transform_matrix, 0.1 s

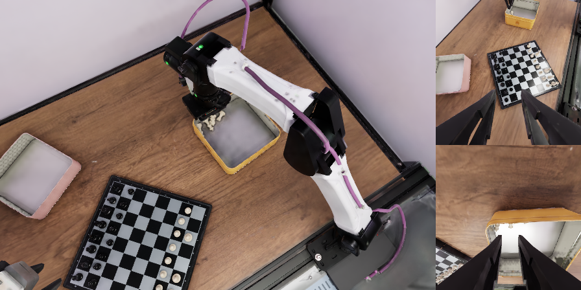R 446 -166 81, 1 0 -100, 4 -100 0, 25. L 260 269 206, 27 -61 -74, -91 -41 0, 38. Camera 152 -9 750, 29 -19 -94, -52 -86 2
right matrix: 0.999 0.036 0.006 0.446 0.036 -0.999 0.002 -0.166 0.007 -0.002 -1.000 0.081; gripper: 0.025
left matrix: 0.305 -0.912 0.273 0.260 -0.678 -0.410 -0.610 0.269 0.669 0.001 -0.743 0.206; gripper: 0.038

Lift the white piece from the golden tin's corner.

right matrix: 0.997 0.044 -0.059 0.434 0.044 -0.999 -0.005 -0.167 -0.059 0.003 -0.998 0.075; gripper: 0.026
left matrix: 0.305 -0.912 0.273 0.260 -0.678 -0.410 -0.611 0.269 0.669 0.001 -0.743 0.206; gripper: 0.039
